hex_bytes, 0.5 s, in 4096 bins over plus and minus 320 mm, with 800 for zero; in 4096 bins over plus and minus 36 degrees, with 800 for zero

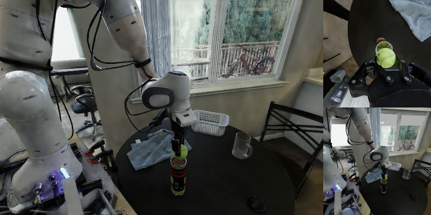R 64 489 550, 3 100 -1, 38 0 93, 59. Camera 776, -2 45 89, 100 4 0

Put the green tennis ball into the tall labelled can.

8018018018087F2802C75
